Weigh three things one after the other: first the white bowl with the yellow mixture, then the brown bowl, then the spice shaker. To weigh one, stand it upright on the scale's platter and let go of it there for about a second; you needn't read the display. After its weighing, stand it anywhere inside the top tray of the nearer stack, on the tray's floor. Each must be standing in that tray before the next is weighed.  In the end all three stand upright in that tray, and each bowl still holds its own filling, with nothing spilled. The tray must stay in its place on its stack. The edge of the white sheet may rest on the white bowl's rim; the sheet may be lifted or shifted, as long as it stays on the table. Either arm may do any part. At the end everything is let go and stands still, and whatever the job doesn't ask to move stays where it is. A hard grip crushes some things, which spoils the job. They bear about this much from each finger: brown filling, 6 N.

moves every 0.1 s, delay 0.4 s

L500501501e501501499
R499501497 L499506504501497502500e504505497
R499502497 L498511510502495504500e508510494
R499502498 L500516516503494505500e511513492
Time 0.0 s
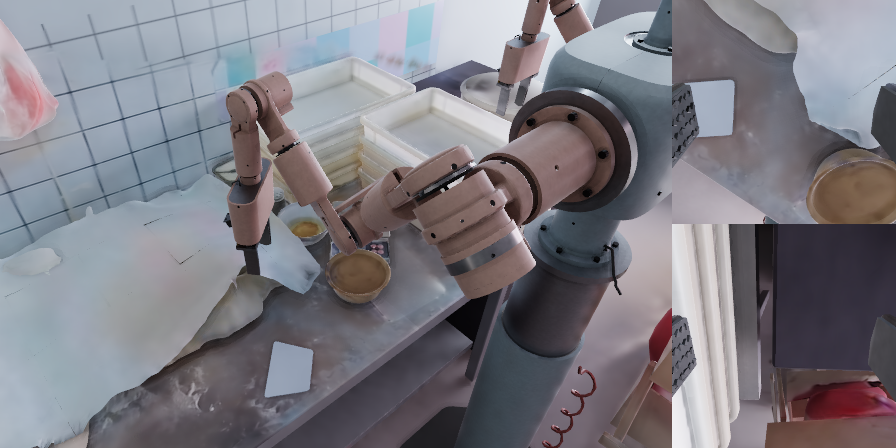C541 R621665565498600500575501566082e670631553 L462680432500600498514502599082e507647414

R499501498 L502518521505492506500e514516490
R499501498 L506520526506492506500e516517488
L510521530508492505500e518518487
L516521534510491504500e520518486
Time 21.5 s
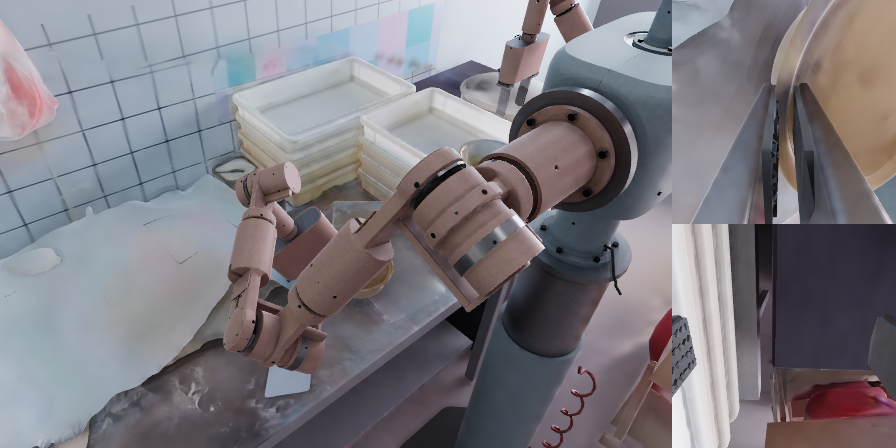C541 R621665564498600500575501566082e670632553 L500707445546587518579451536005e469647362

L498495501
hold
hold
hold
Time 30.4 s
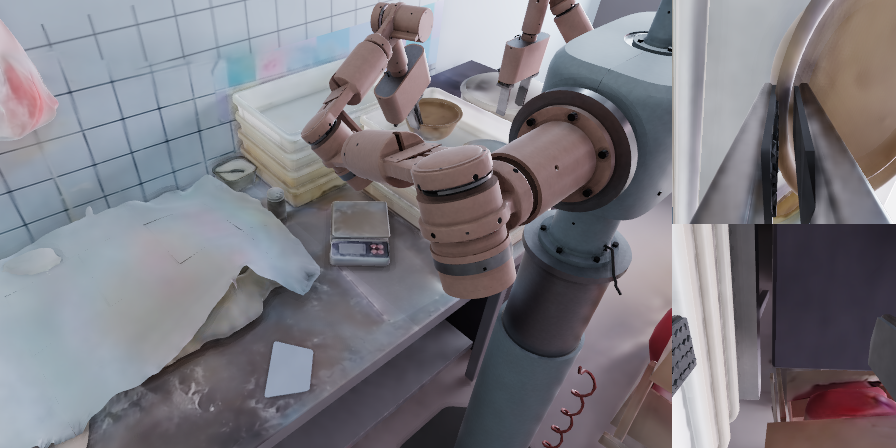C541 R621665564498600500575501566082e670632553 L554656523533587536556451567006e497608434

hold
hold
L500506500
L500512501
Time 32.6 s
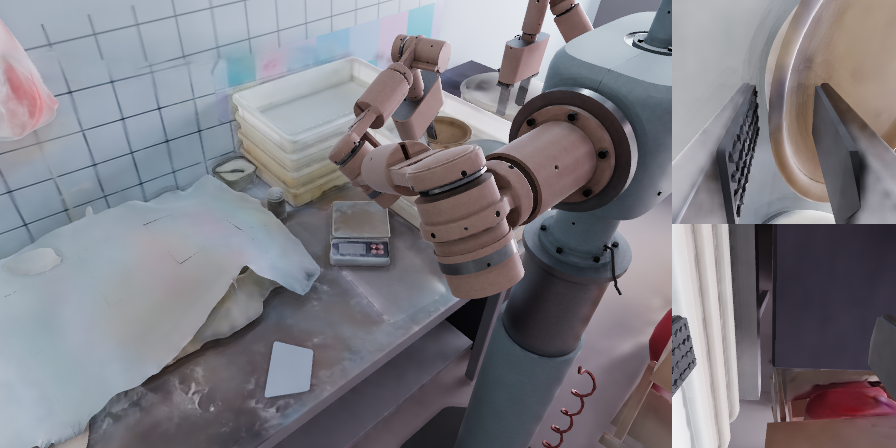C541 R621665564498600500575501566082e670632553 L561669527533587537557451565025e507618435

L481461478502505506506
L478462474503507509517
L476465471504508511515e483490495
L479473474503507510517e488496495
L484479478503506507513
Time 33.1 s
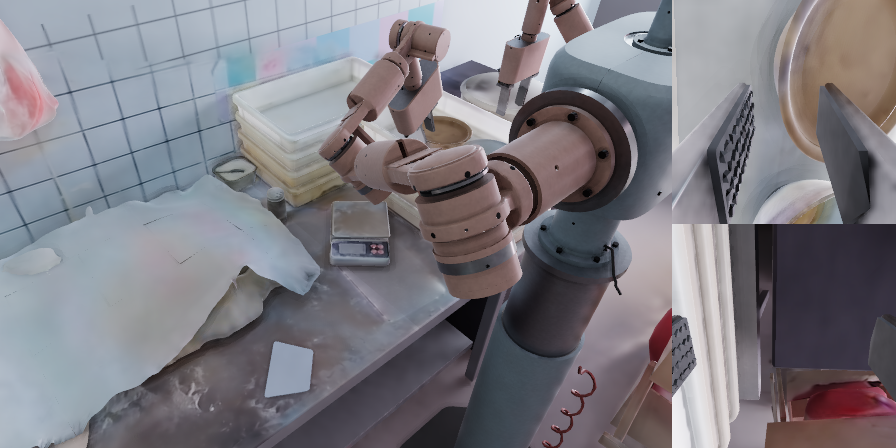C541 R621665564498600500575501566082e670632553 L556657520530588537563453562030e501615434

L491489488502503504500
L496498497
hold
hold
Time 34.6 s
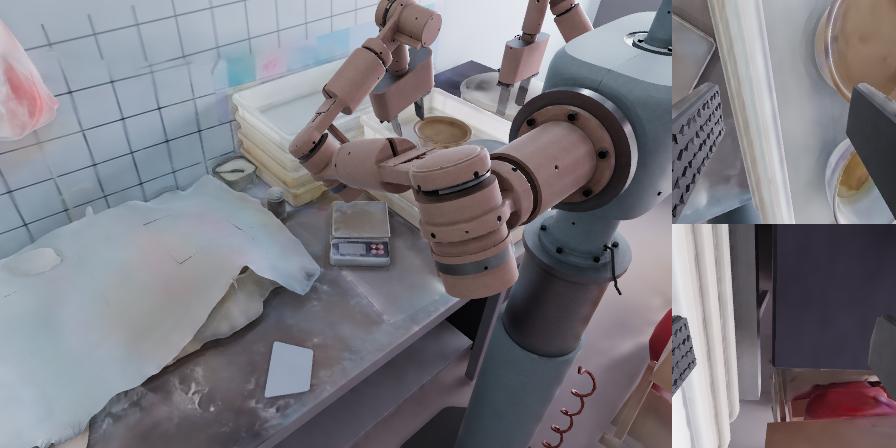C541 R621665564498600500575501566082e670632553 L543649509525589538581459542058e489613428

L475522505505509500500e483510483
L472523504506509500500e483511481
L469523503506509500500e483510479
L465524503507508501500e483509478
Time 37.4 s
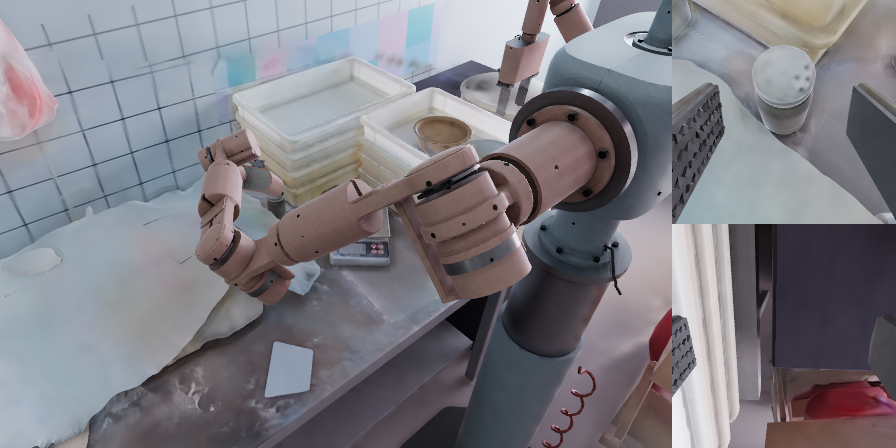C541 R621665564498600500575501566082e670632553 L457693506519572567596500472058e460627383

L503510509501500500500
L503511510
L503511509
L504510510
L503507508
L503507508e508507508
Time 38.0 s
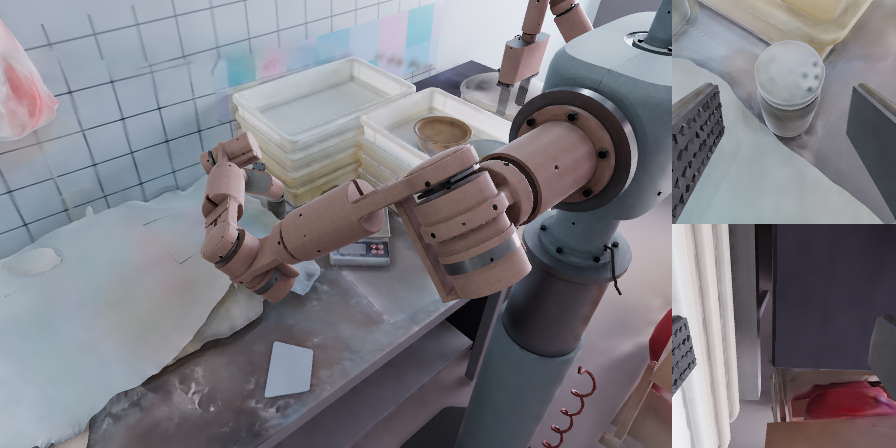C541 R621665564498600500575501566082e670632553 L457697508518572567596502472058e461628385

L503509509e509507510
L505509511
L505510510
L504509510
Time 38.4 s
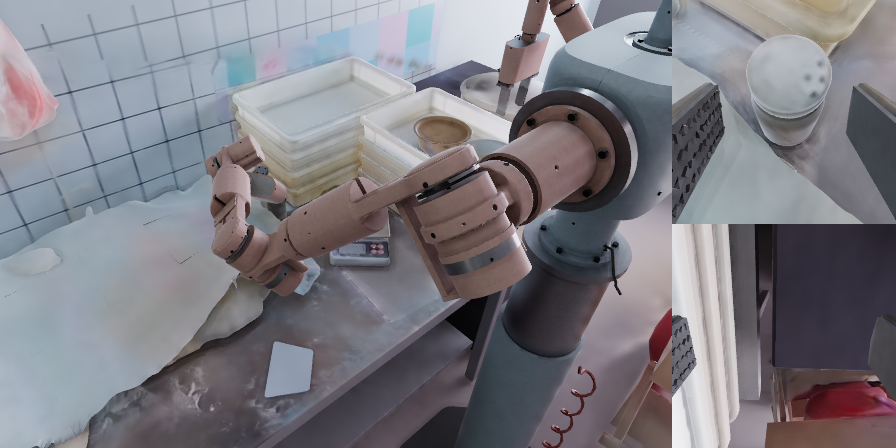C541 R621665564498600500575501566082e670632553 L458701511519571567596501472058e464630389

L503506508
L503504507
L502504506
L502503504
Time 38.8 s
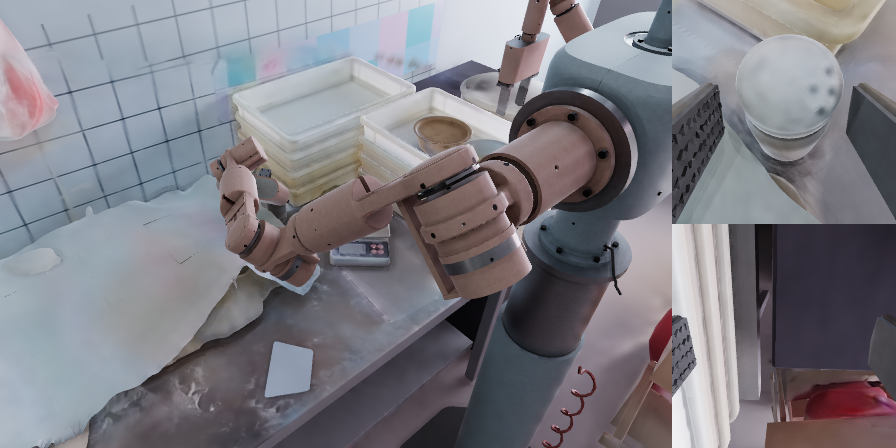C541 R621665564498600500575501566082e670632553 L459706514519572567596501472058e468631394

L501501503
L500500501501500500460
L501500501501499500460
L500501500500500500460
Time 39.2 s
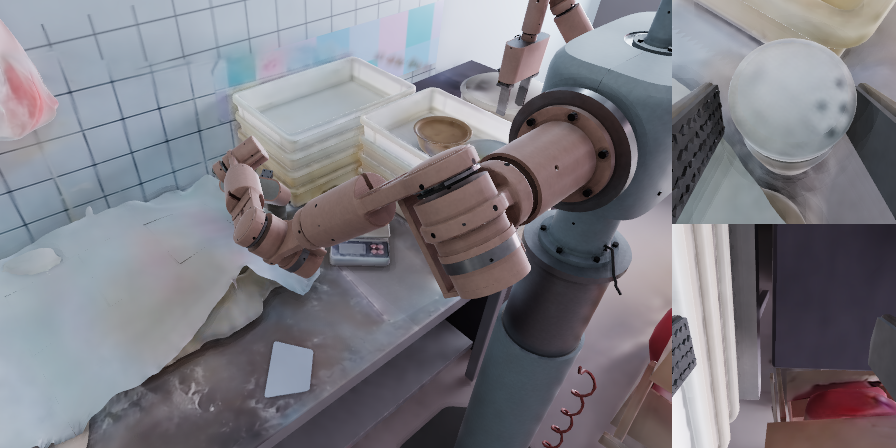C541 R621665564498600500575501566082e670632553 L460708517519572567596501472058e470631398

L499500500500500500460
L501500500500499500460
L504488496500503500490
L506476492500505500490
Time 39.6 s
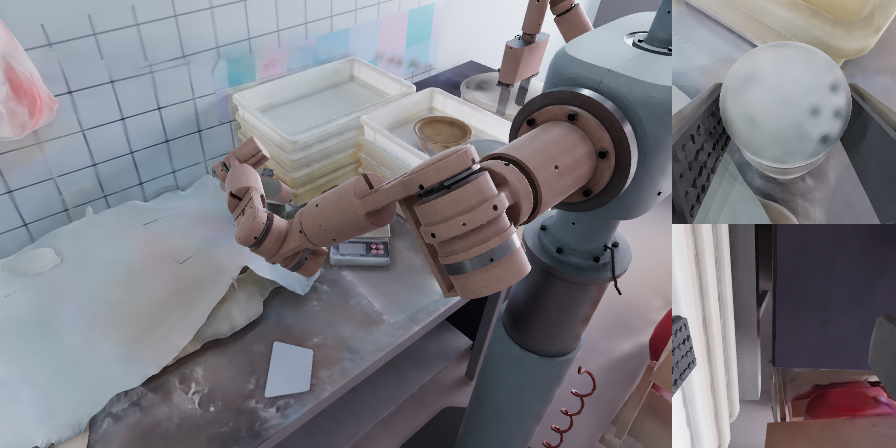C541 R621665564498600500575501566082e670632553 L460708518519571568596502472049e470632398

L509467486500508500490
L513462482500512501490
L511466483500511500490
L509471485500509500490
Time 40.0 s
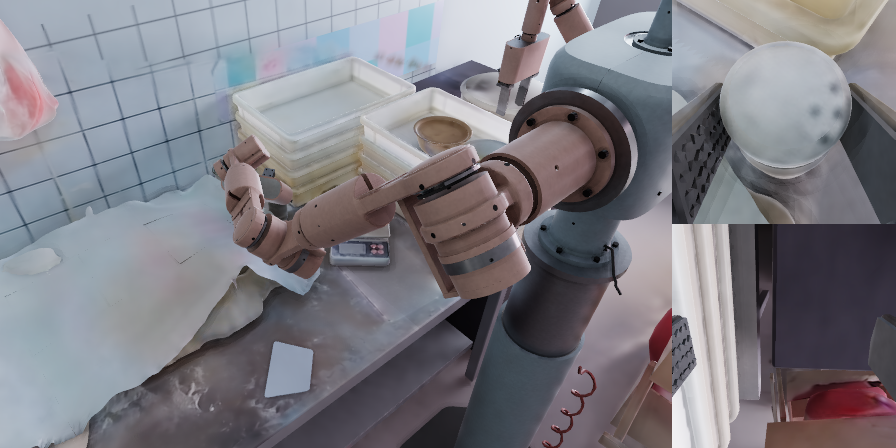C541 R621665564498600500575501566082e670632553 L462705516521571567595501470049e469631397

L505484492500504500490
L500496499
hold
hold
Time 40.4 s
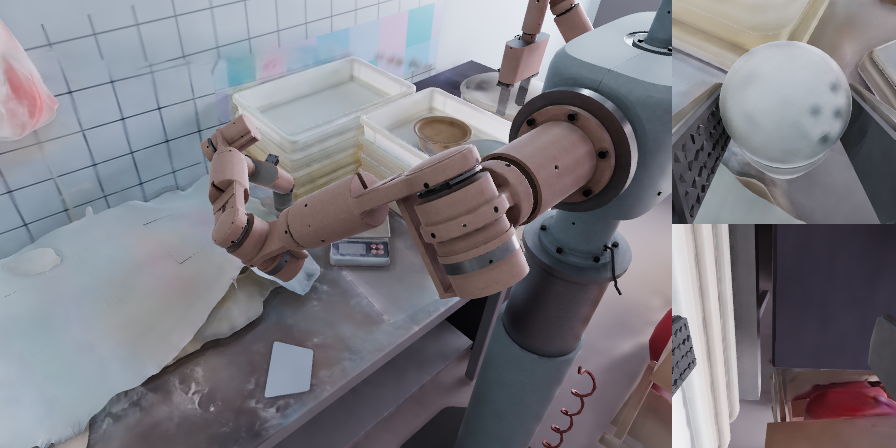C541 R621665564498600500575501566082e670632553 L467690509532572562589501454049e463626391

L534506500499508500490e507508506
L605516497498524500490e524526518
L652517490499534499490e538539525
L625509488501527499490e534532519
L556503494501511499490e517515509
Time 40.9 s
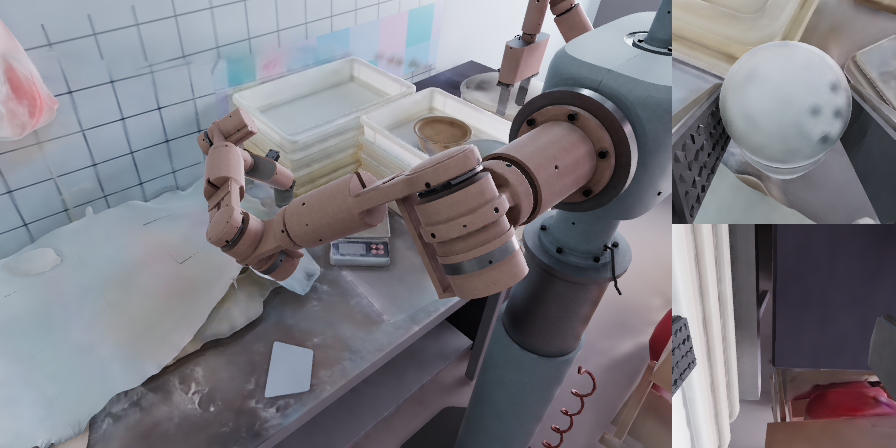C541 R621665564498600500575501566082e670632553 L470689509534572561587502450049e465628392

L511500499
hold
hold
hold
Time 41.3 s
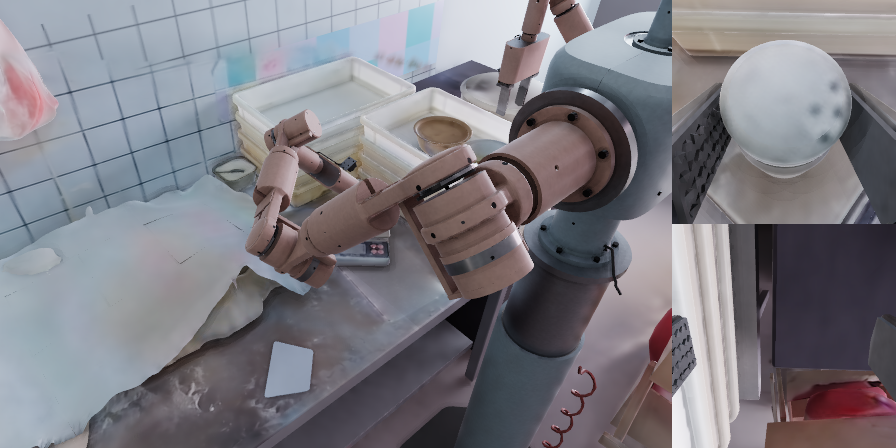C541 R621665564498600500575501566082e670632553 L517693505554571544563500422049e474637398

hold
L500502500
L500504500
L500504500
L500504500
L500503500499501500490
L500502500
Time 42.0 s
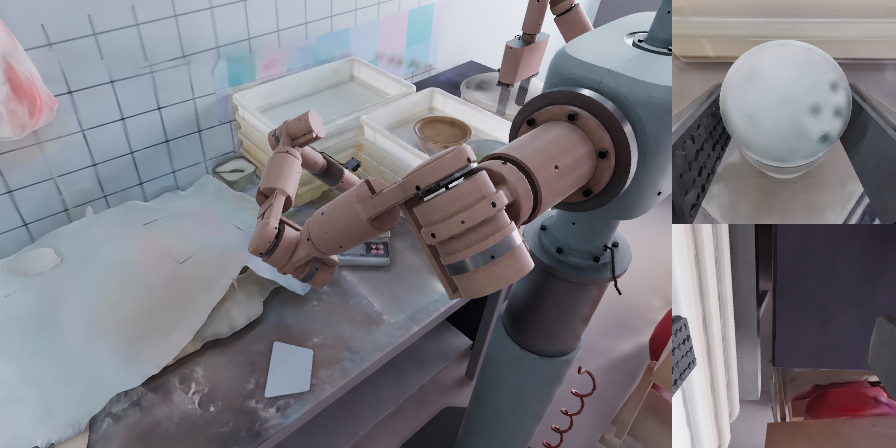C541 R621665564498600500575501566082e670632553 L518693505554571544563501422049e475638398

L500502501
L500502500
L500502500
L500502500
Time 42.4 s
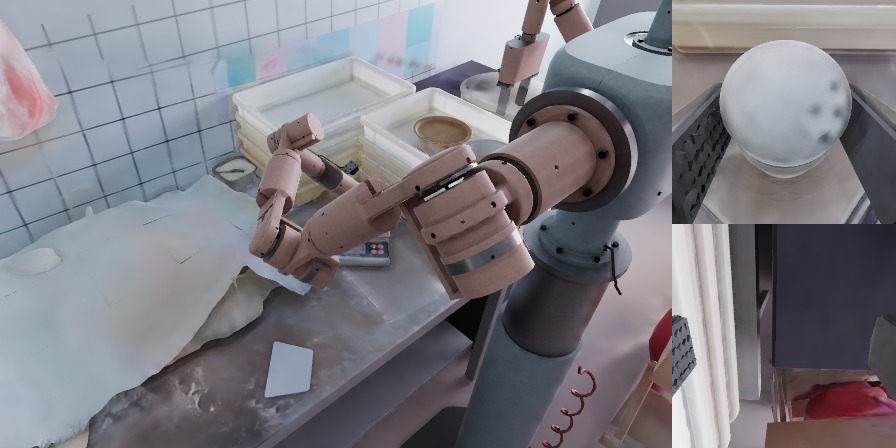C541 R621665564498600500575501566082e670632553 L517697504554573543563500422049e475638399

L500502501
L501502501
L501502500
L500502500
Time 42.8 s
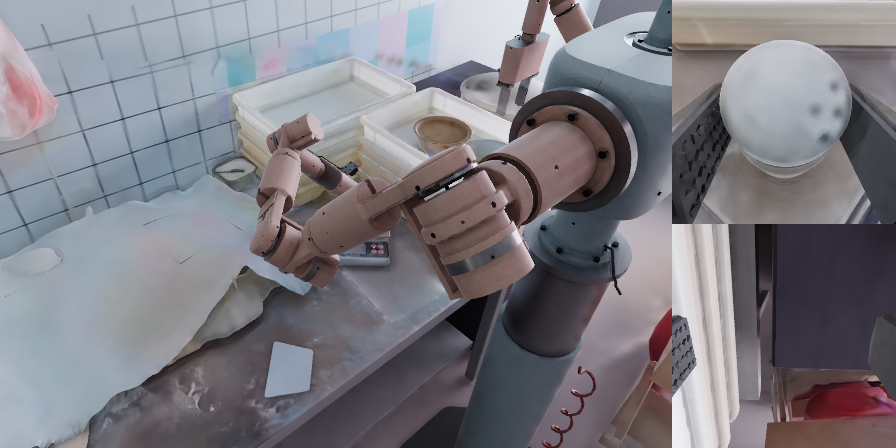C541 R621665564498600500575501566082e670632553 L517696505554572543562500422049e475638399

L500503500
hold
L500501500
L500501500500500500514
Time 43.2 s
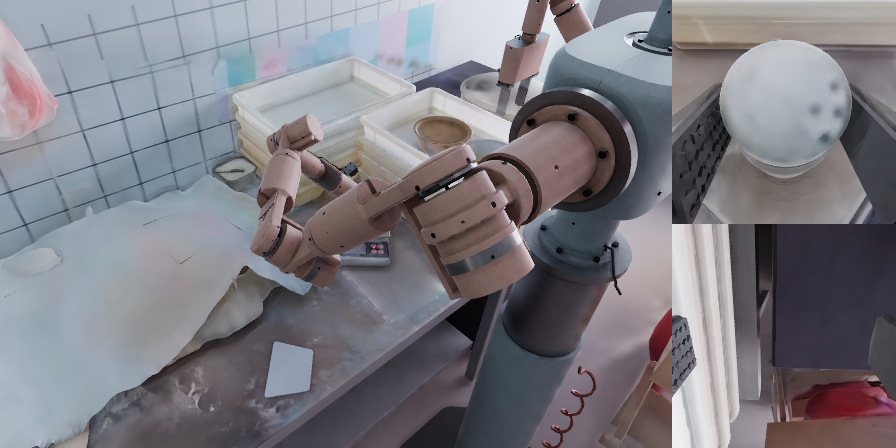C541 R621665564498600500575501566082e670632553 L517697505554572543562500422049e476638399

L500500500500500500510
hold
hold
hold
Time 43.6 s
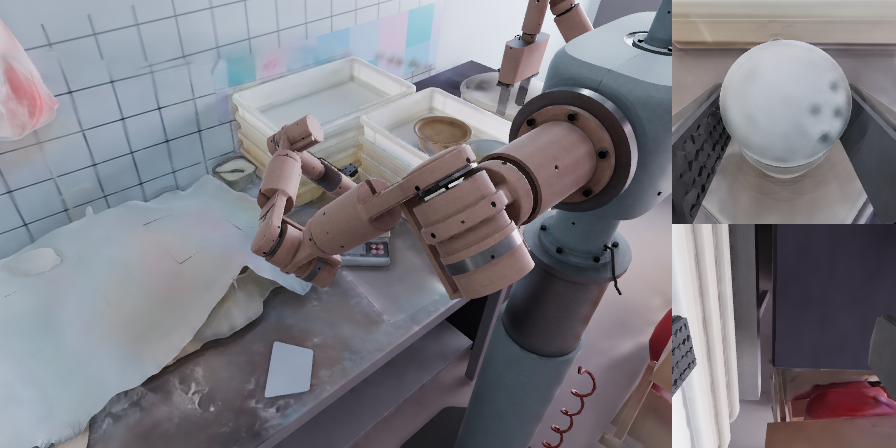C541 R621665564498600500575501566082e670632553 L517698505554572543562500422051e476638399

hold
hold
hold
hold
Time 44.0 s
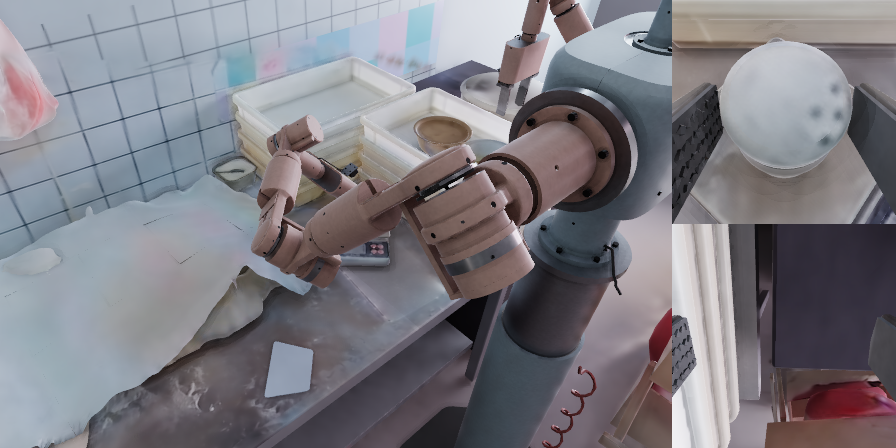C541 R621665564498600500575501566082e670632553 L517698505554572543562500422059e476638399

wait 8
L502500501
L504500503501499500500
L503500502501499500460
L501500500501500500460
L500500500500500500460
L500500500500500500460
L500500500500500500460
L500487500
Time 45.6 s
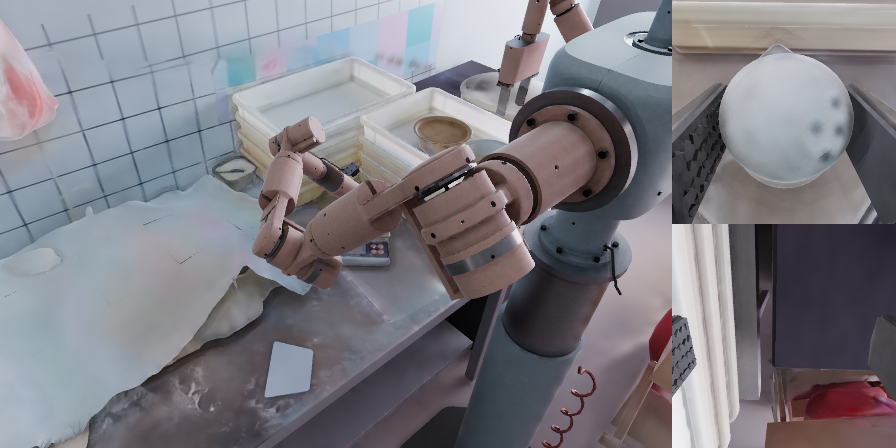C541 R621665564498600500575501566082e670632553 L518698506554571545563500423049e476639399

L500473500
L500459500
L499449501
L499444501
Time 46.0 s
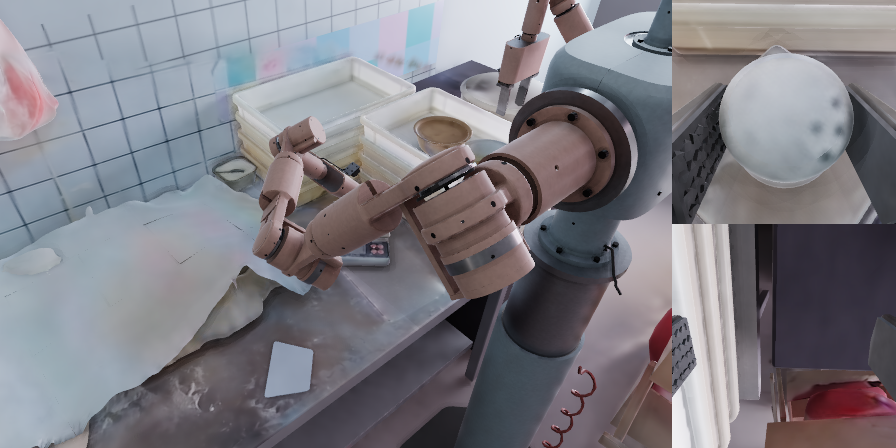C541 R621665564498600500575501566082e670632553 L518697506554572544563500423049e476638399

L498443501
L499444503
L501444505
L505447512
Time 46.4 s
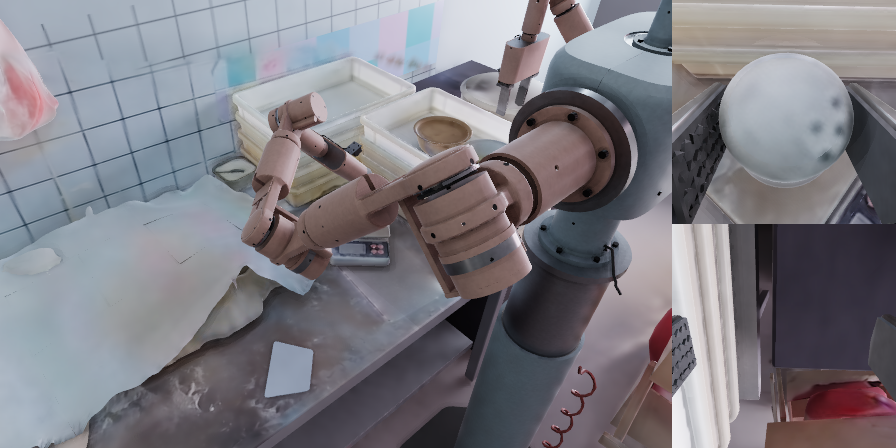C541 R621665564498600500575501566082e670632553 L519680506554572544563500423049e472632400

L509450520
L515455528
L517460533
L516467529e524477532
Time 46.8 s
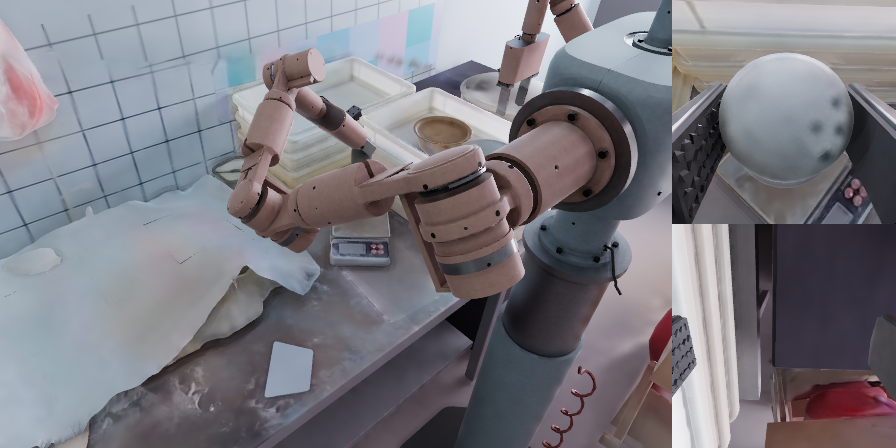C541 R621665564498600500575501566082e670632553 L519654508553572544563500423049e469618406

L514473524e524483526
L510485513
L504494503
hold
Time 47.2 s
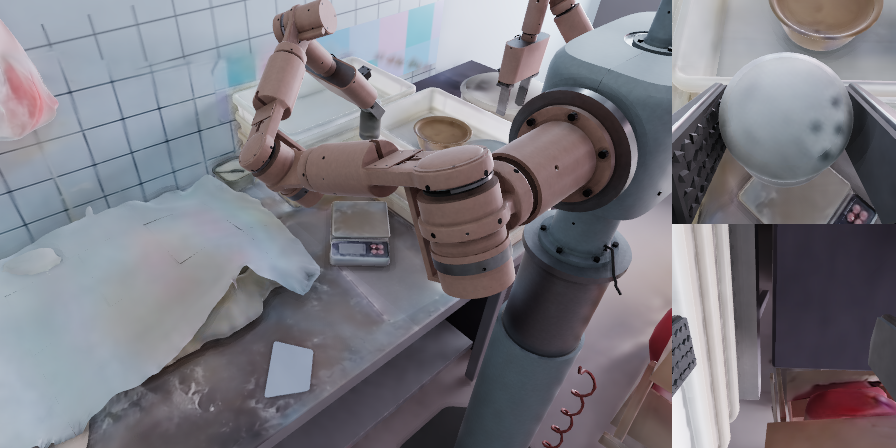C541 R621665564498600500575501566082e670632553 L525638520554571545564500423049e474607417

hold
hold
hold
L507507519499495499490e512500509
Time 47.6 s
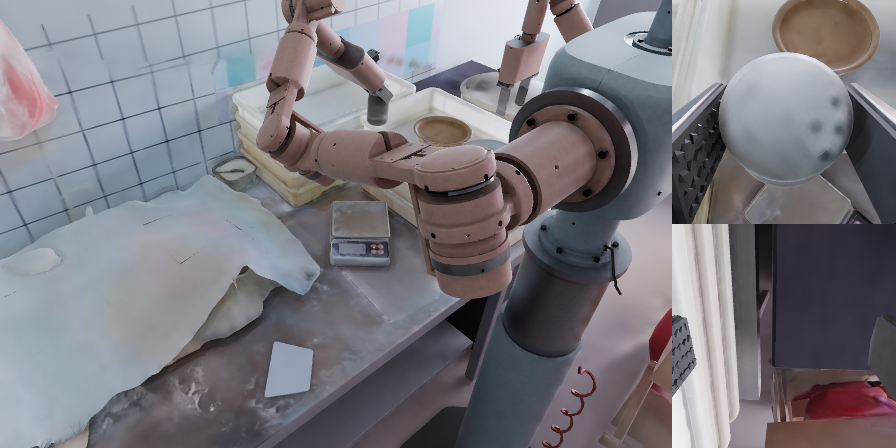C541 R621665564498600500575501566082e670632553 L527634523554572544563500422049e480604423

L524521558499484499490e538500528
L540528578500479500490e558499539
L540520560501485502490e551497531
L522508525501495501490e525497514
L507502504
hold
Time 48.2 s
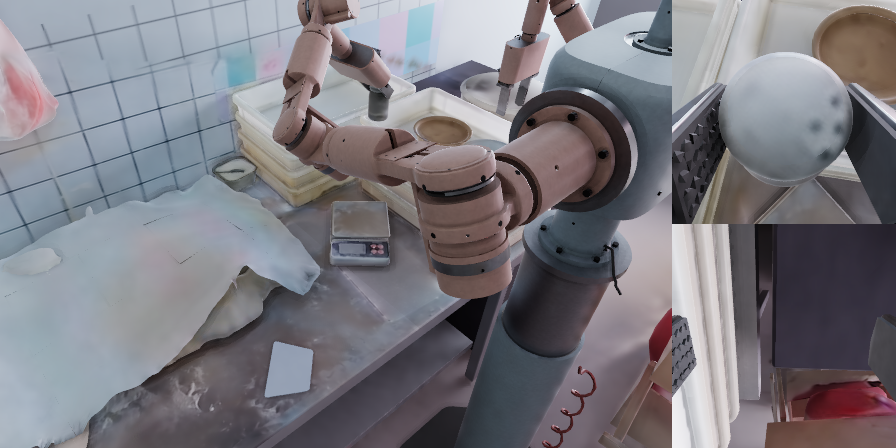C541 R621665564498600500575501566082e670632553 L534641543544571555578499438049e488603429

hold
hold
L500506500
L500512500
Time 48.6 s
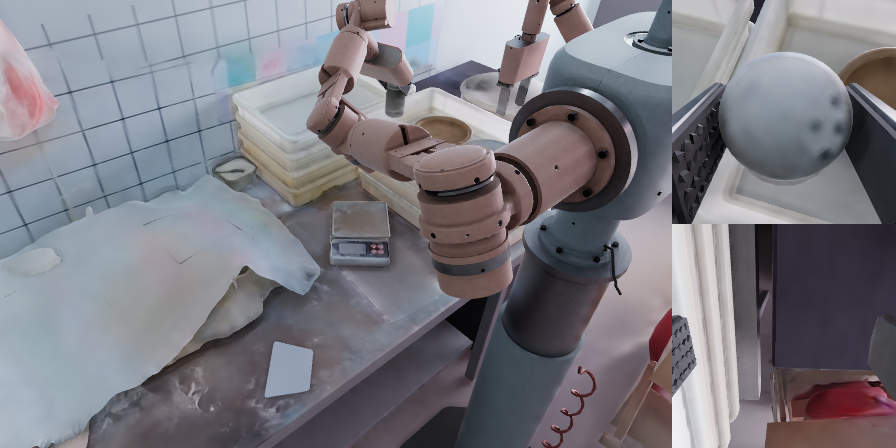C541 R621665564498600500575501566082e670632553 L540643549541571557581500441049e498603435

L501515499
L501515499
L500515500
L500514500
L500509500
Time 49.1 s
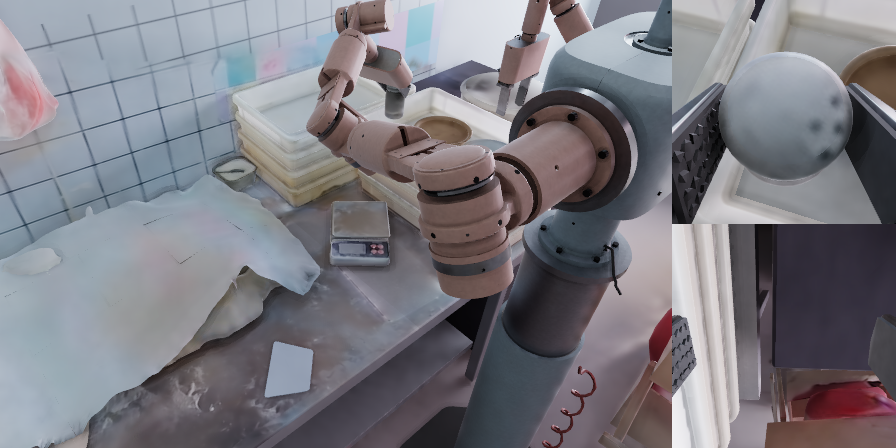C541 R621665564498600500575501566082e670632553 L540647550541571557581500441049e498605435

L500510499
L500513499
L500515500
L500515500
